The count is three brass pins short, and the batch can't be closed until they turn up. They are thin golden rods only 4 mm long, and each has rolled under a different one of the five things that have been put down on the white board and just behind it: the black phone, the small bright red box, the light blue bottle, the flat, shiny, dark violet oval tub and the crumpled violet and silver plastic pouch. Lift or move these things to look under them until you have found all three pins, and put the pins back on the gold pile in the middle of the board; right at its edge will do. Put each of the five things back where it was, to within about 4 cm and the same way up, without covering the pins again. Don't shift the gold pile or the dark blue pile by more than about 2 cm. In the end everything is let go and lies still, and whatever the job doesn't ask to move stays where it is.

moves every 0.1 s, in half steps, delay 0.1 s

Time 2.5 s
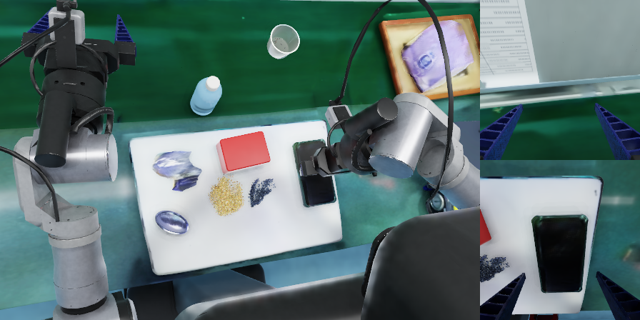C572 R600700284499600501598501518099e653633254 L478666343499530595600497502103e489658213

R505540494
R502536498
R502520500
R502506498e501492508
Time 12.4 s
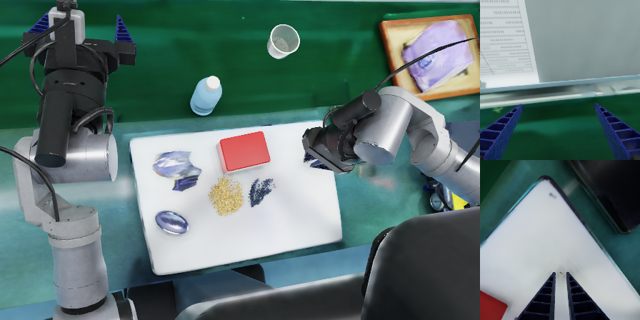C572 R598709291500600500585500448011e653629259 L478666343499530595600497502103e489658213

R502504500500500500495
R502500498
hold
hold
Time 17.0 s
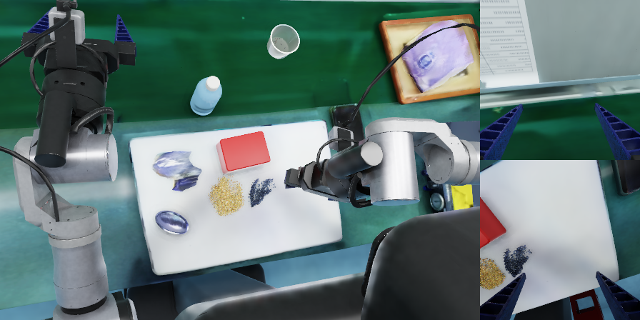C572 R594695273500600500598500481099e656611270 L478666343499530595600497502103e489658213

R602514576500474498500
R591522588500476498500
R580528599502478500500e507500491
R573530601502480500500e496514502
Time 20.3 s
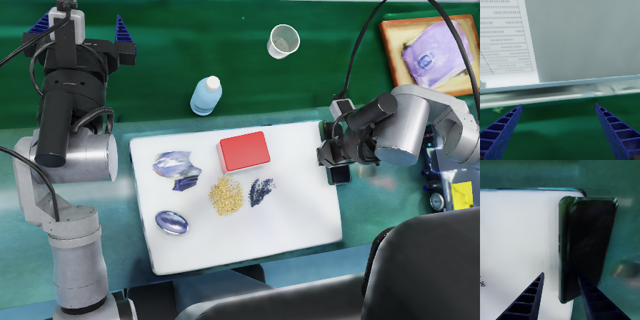C572 R605705289500600501598500518041e659609268 L478666343499530595600497502103e489658213

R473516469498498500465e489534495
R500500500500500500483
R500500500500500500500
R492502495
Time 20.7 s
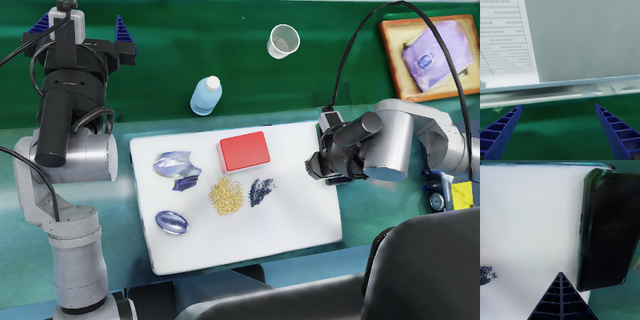C572 R601706284501600500598499519000e657614267 L478666343499530595600497502103e489658213

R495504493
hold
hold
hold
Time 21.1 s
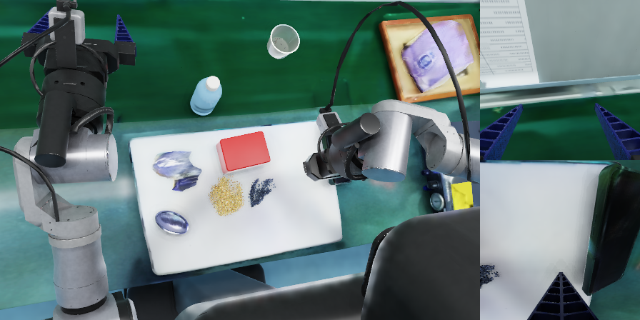C572 R600707283500600500598500519000e657614267 L478666343499530595600497502103e489658213

R500478502
R500456504
R510442521502500504540
R521442528499500508540
R543470545497504524540
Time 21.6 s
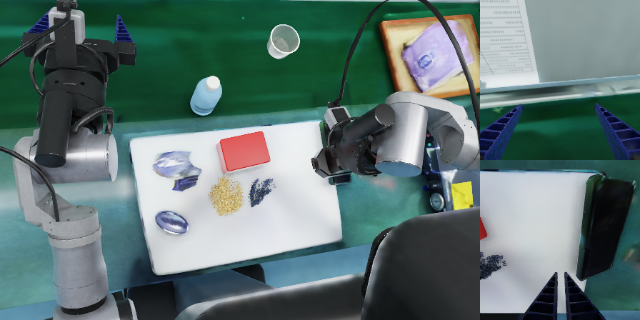C572 R602698285498600498598502519021e660608267 L478666343499530595600497502103e489658213

R560500555496506540540
R578516555494510536540
R574518554494510534536
R548524537498508520520
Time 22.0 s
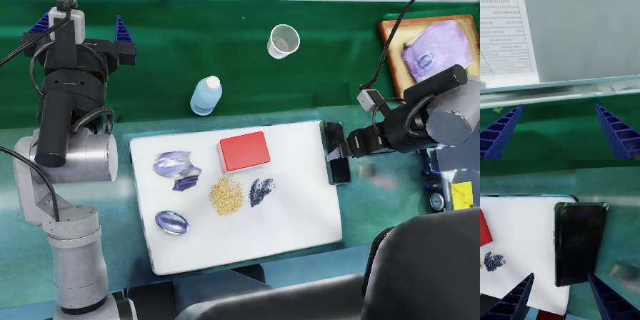C572 R613697294472596494594529518082e668599258 L478666343499530595600497502103e489658213

R528532523502508504508
R499518506
R502506502
hold
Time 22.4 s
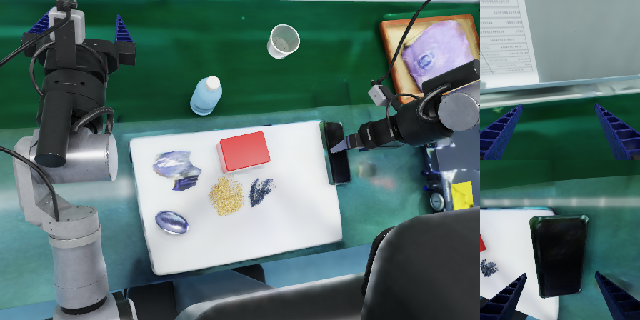C572 R618702298467594495593534515096e668602257 L478666343499530595600497502103e489658213

hold
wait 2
R494510499500500500495
R490520499500500500495
R490526499
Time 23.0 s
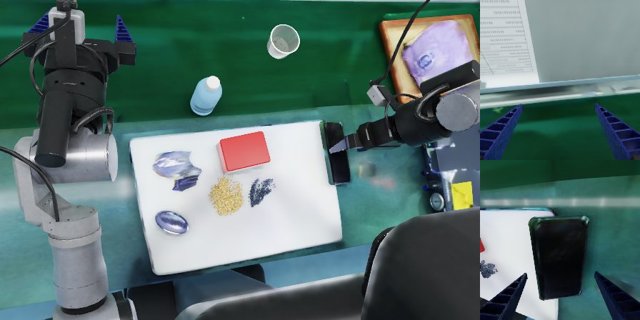C572 R617703298466594495593534515093e668603257 L478666343499530595600497502103e489658213

R492526499
R492522499
R492520499
R496512500500500500460
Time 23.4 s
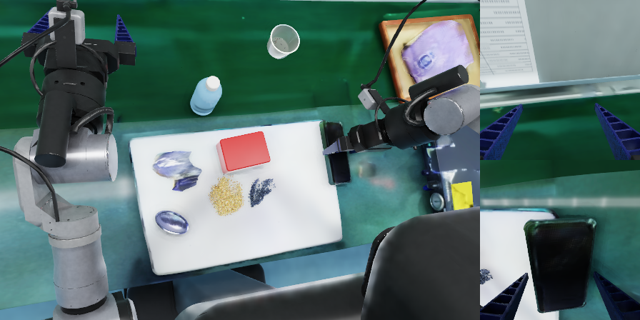C572 R615708298466594495593534515092e666606258 L478666343499530595600497502103e489658213

R500504500500500500460
R500500502500500500460
R500500502500500500460
R500500502500500500460
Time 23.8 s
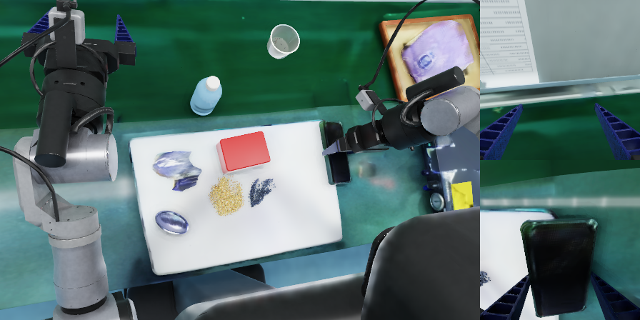C572 R615709297466594495593534515081e666607258 L478666343499530595600497502103e489658213

hold
R500480500501500492490
R500458500502498486490
R483454488504496478490
R469464472505496472490
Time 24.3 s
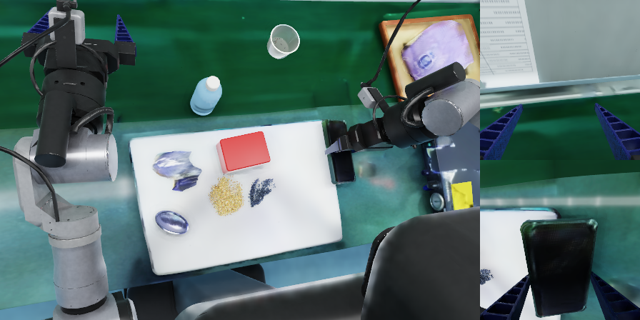C572 R615704297474597496595526514081e666605260 L478666343499530595600497502103e489658213

R449484454505494470490
R445500450508494465490
R442506445505492468490
R445508450505494472490
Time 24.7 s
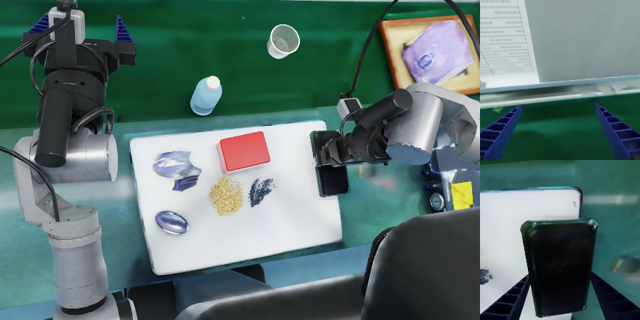C572 R606702289499600500599501516081e660608266 L478666343499530595600497502103e489658213

R467516470502496484490
R485524486
R502516500
R500506498
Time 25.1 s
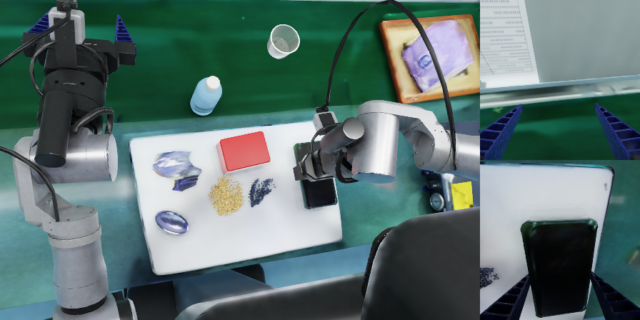C572 R600706283508600501598492518081e652616271 L478666343499530595600497502103e489658213

hold
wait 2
R500504500
R500508500
R500510498
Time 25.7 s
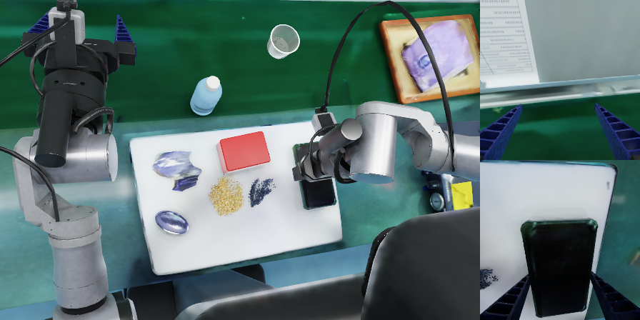C572 R600707283508600501598492518081e652616271 L478666343499530595600497502103e489658213

R502508500
R502504500500500500519
R502500500500500498519
R500500500500500498515
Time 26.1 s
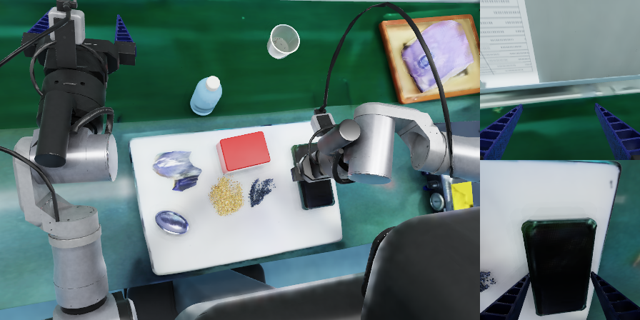C572 R600708283508600501598491518090e652617271 L478666343499530595600497502103e489658213

hold
hold
hold
R502478500
R502454500
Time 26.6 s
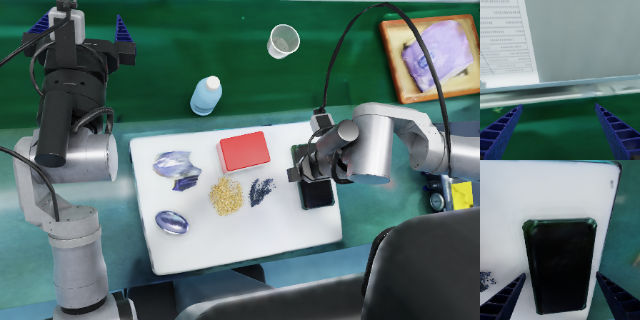C572 R600707283509600501598491518099e651616271 L478666343499530595600497502103e489658213

R483428506502502502500
R469412509502506502500
R446438516504534504500
R431468521504560504500
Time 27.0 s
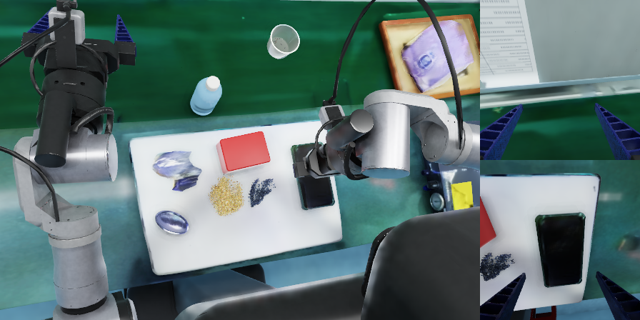C572 R596693284509600501599491510099e650612274 L478666343499530595600497502103e489658213

R430488516502566504500
R432496519504568504500
R436500515504570504500
R438500517504568504500e464506518
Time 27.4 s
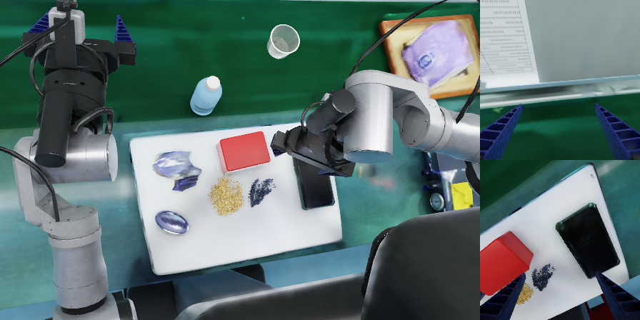C572 R582691287506600499591494460099e642617279 L478666343499530595600497502103e489658213

R438502517502568504500e464502518
R438502515502568504500
R432502515504568504500
R426500518504568504500
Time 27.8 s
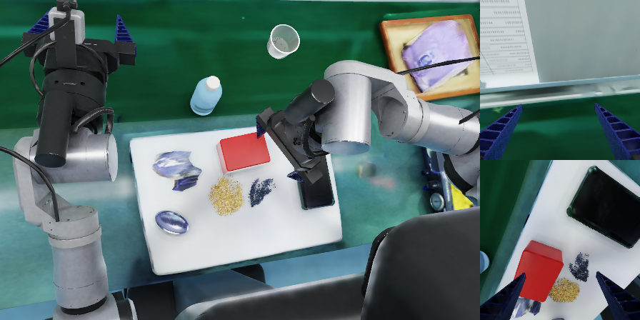C572 R569692290503600499558498419099e633620282 L478666343499530595600497502103e489658213

R432500517502550504500
R444500514502534504500e458494517
R471500509500518502500e478488514
R492500501
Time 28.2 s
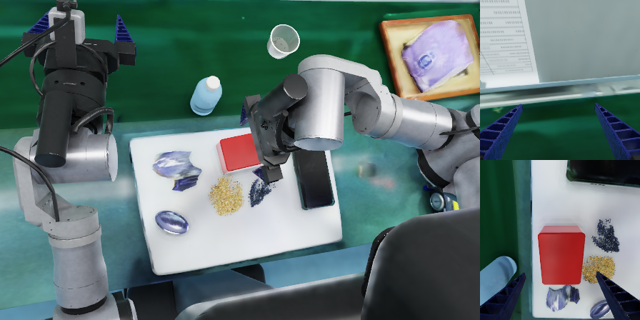C572 R557692294500600500527500404099e625622284 L478666343499530595600497502103e489658213

hold
hold
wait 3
R504514498
R508528497500502500500
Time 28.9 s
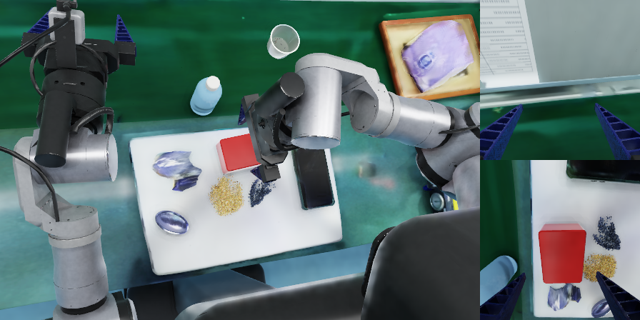C572 R556692294500600500527500404099e624622284 L478666343499530595600497502103e489658213

R510542497
R506546499
R502540498
R500530498
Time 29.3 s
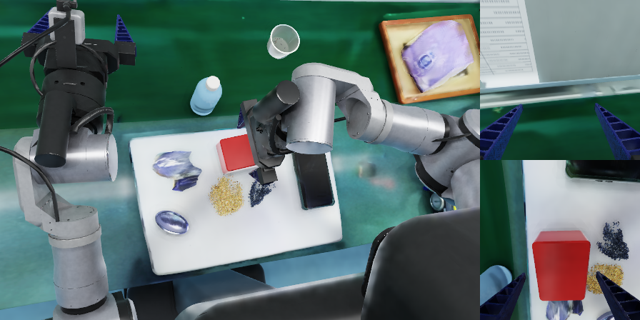C572 R557700293500600500526500403099e625625282 L478666343499530595600497502103e489658213

R500516500500500500460
R500508500500500500460
R500502500502500500460
R500502500500500500460
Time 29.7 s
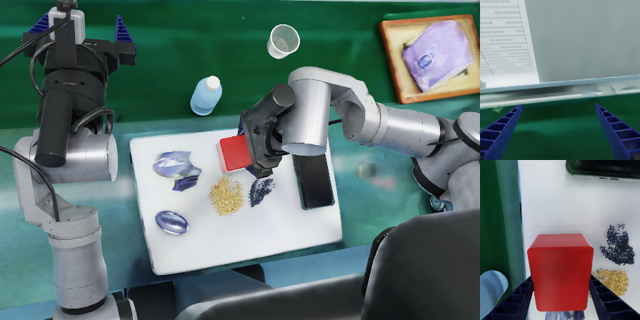C572 R557703293500600500526500403070e624626281 L478666343499530595600497502103e489658213

R500502500500500500460
R500502500500500500460
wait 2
R502482500
R502464502
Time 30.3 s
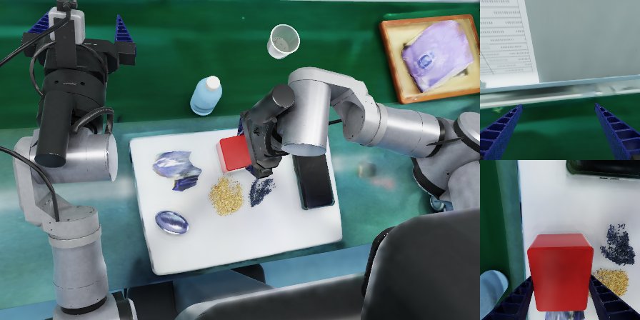C572 R557702293500600499526499403070e625626282 L478666343499530595600497502103e489658213

R506468533
R514482560
R525492585
R527494598
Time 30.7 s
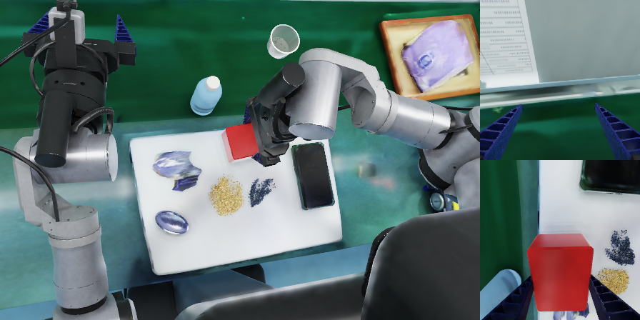C572 R560698301500600499527499404070e625622283 L478666343499530595600497502103e489658213

R531496604
R531496604
R523498583
R515496562
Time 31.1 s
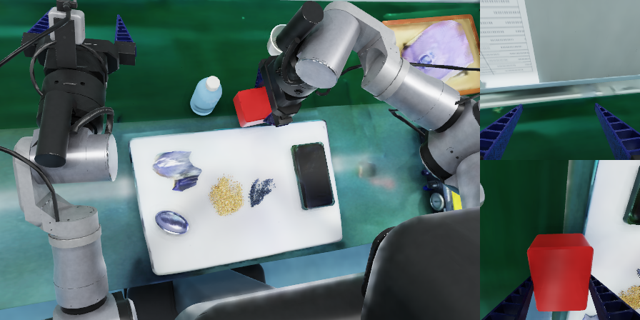C572 R566698321500600500527500404070e623618286 L478666343499530595600497502103e489658213

R505496531
R499496510
R496498500
R496498500
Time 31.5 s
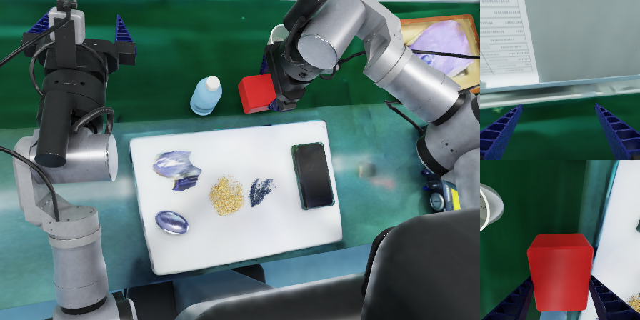C572 R568698327501600500526500403070e621617287 L478666343499530595600497502103e489658213

R496498500
R496498500
R496498502
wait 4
R500482498
R500464496
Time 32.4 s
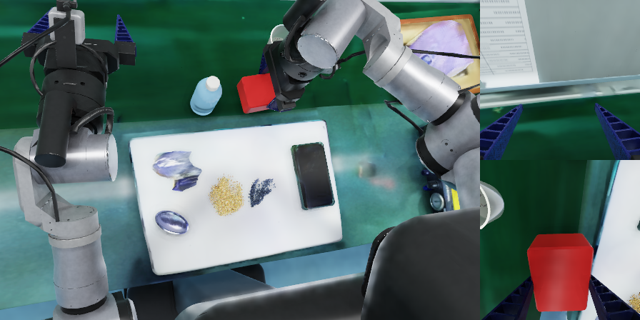C572 R567697326500600500526500403070e621617287 L478666343499530595600497502103e489658213

R493474475
R485496452
R478514423
R476522407
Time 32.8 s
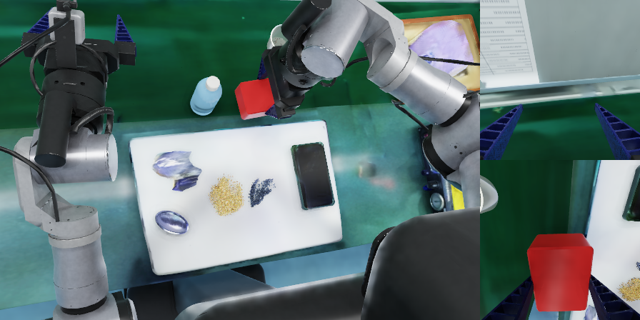C572 R565693320499600500525500403070e623617287 L478666343499530595600497502103e489658213

R473526396
R473524396
R477524415
R481522434
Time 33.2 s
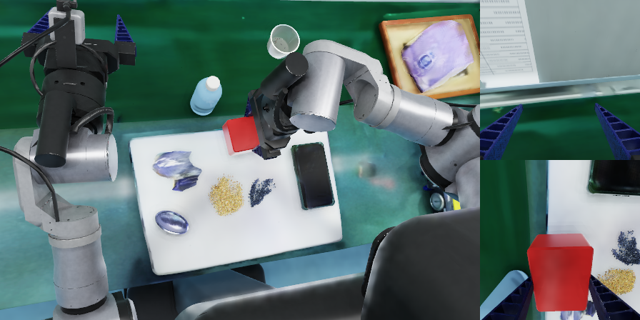C572 R559698300500600500525500403070e625622283 L478666343499530595600497502103e489658213

R494524465
R500528486
R502518498500500498529
R502506496500500498529
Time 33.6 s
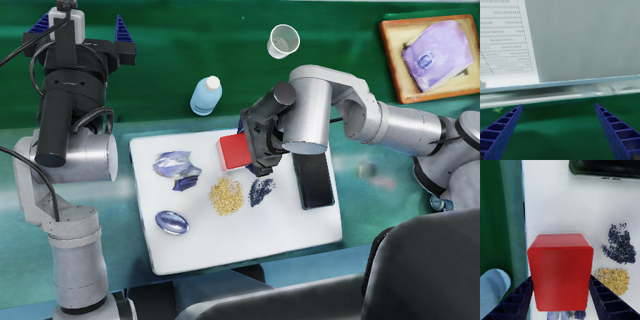C572 R557702294500600500526500403072e624625282 L478666343499530595600497502103e489658213

R502502500500500500524
R504502498500500500506
R504502498
hold
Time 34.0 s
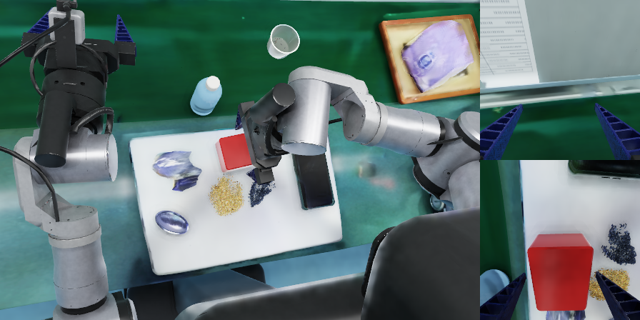C572 R557703294500600500526500403098e624626282 L478666343499530595600497502103e489658213

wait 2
R502484500 L512508485494498497500
R504464500 L521518470490496497500
R523458513502494498506 L542530446477490491500
R544464519502490498506 L556542428465484488500e541504478
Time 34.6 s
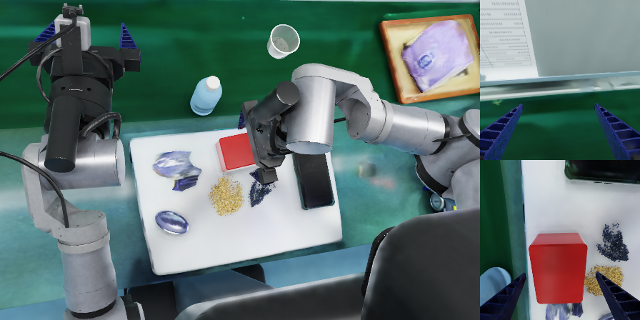C572 R559699294501600500527500404099e626623282 L481669338497537593600495505103e493659212

R571464528504480496500 L567538421458480483500e511500493
R589462534505472492500 L568544415450478482500
R599462535505468490500 L569538421450478482500
R597460537507464491500 L571538423448478480500e497494566
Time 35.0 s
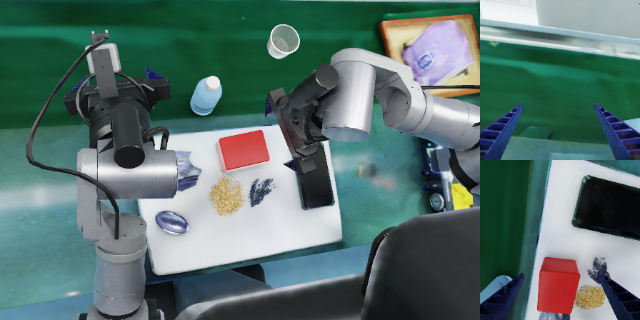C572 R575691299505600503543500410103e637616282 L493680320489567573596488525103e498659213

R597460537507464491500 L567538423446476480500e492488576
R552476520504480496500e535464490 L537520460469488491500e486490551
R511492505e510486497 L511500495492500499500e477494522
R496500498e500498500 Le473496509
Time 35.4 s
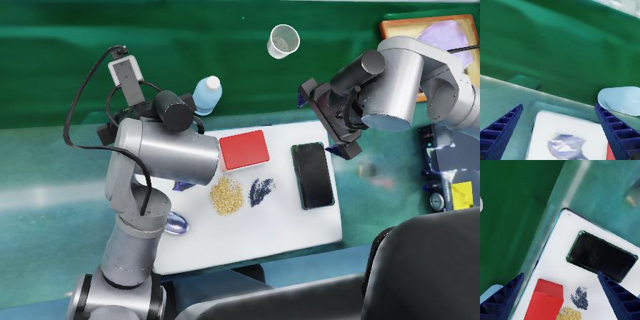C572 R590685305509599508559501419103e647607279 L503686308490586549590487541103e497658224

Re500500500 Le473496507
Re498500500 Le473496505
Re500500500 Le473496505
Re500500500 Le467494506
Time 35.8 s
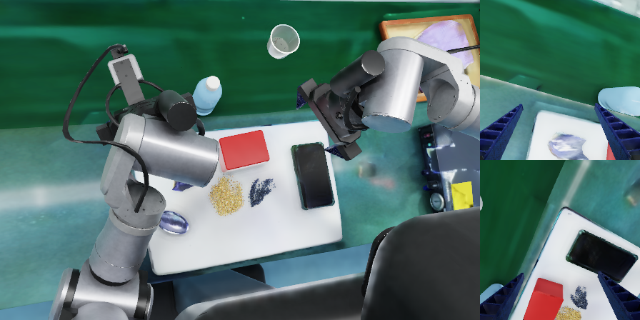C572 R590685305509599508559501420103e647607279 L503685308490587549590488541103e491657226

Re500500500 Le465492508
R541484515502484496500 L526522463475488493500
R579468529505472492500 L552542425451478485500
R595464535505476492500 L557552404437474487500e379384632
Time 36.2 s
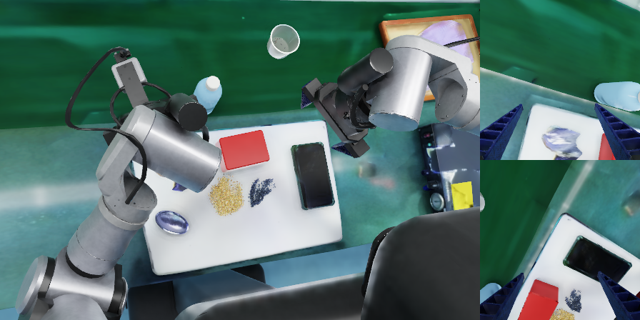C572 R596683307510599510566501425103e650604278 L509688305494590543588485545103e481653231

R568474524502484496500 L546556390437470491500e443418594
R548482517502492496500 L533552397444472494500e491464545
R523492509 L524536432468484496500
R508498503 L515526453482488498500
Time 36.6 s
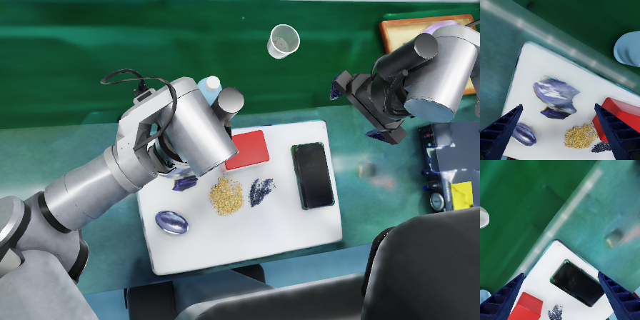C572 R608678311512598513574500433103e657597273 L522697287500600507579496561103e471641246

L499516470488492501500e489490505
L488508485494494503500e483484510
L480502496497496506500
L485504492498496504500
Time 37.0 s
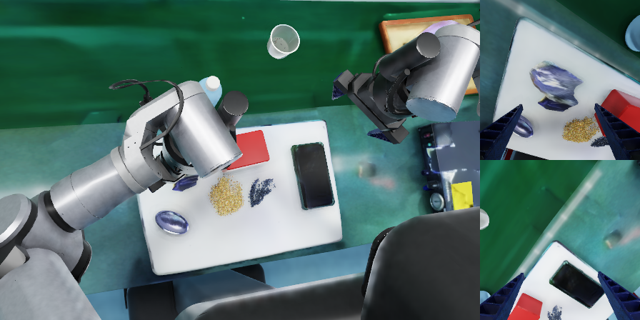C572 R609678311512598513574500433103e657597273 L525699283502600501578498562103e472641247

L485504494498494504500
L483504492498494504500
L489502495
L494500497
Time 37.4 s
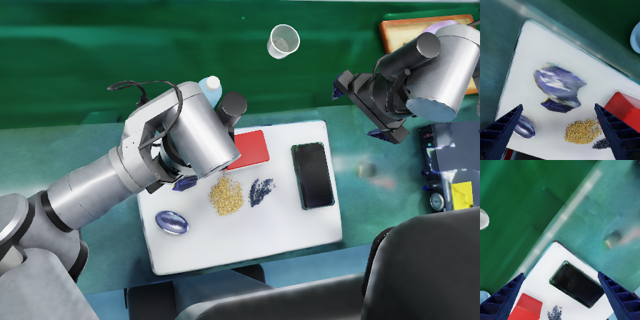C572 R609678311512598513574500433103e657597273 L523700283501600501577499564103e471641247

hold
hold
L502514502
L506528505
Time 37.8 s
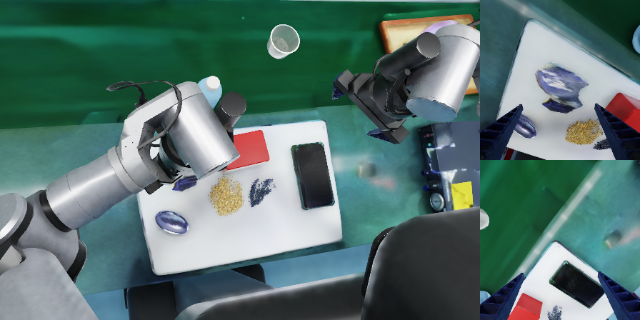C572 R609678311512598513574500433103e657597273 L523700283500600500577500564103e470640247

L506534501
L502532498e487482513
L500528498e482476518
L494524503
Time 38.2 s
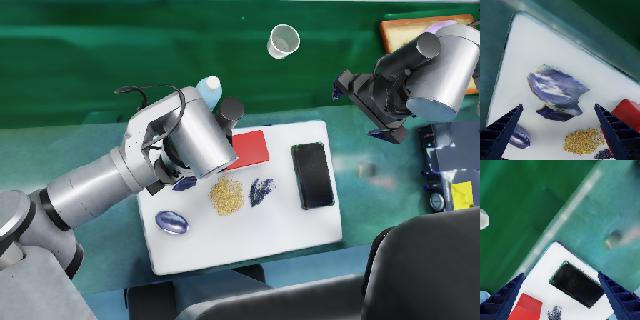C572 R609678311512598513574500433103e657597273 L524706283501600500577499564103e470640247

L500514498500500500460
L500506500500500500460
L500502500500500500460e493484513
L500502498500500500460e493484513
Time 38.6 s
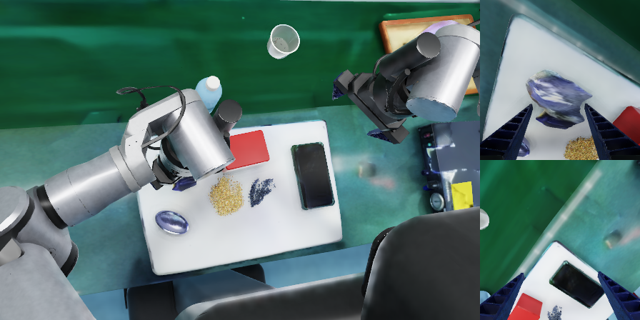C572 R609678311512598513574500433103e657597273 L524708283500600500577500564075e469638248

L498502500500500500460
L500502500500500500460
hold
hold
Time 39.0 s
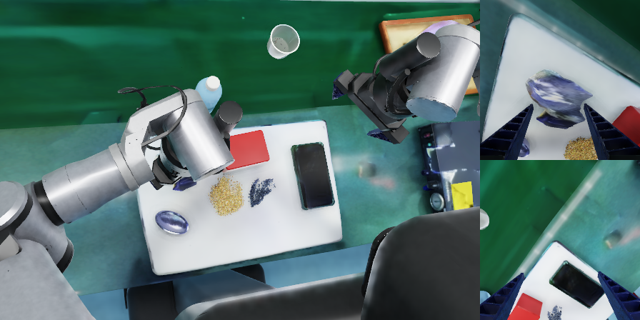C572 R609678311512598513574500433103e657597273 L524709283500600501577499564073e468636250

hold
L498482502
L498462504
L482466534
L465482561e485456530
L449492583e484452534
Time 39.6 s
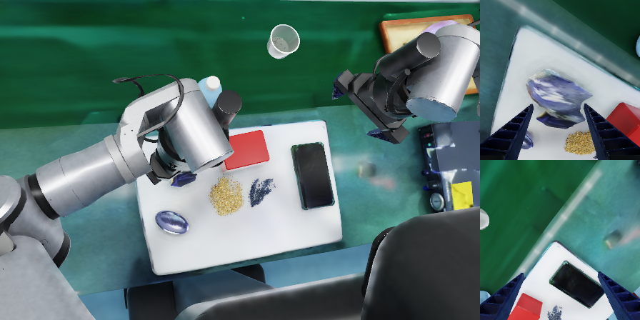C572 R609678311512598513574500433103e657597273 L521704286501600500577500564073e467634252

L440496592
L439498594
L439496598
L453496579
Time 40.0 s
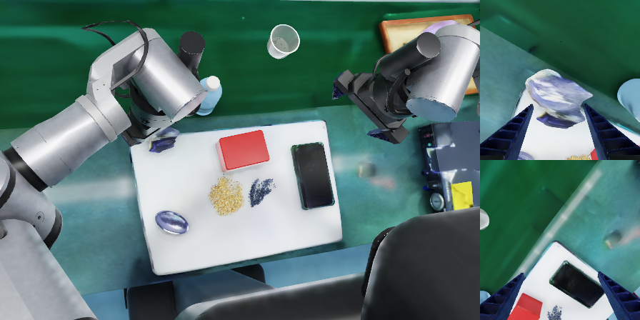C572 R609678311512598513574500433103e657597273 L509704304500600500578500563073e466626258

L465496561
L485496530
L497494512
L504496504
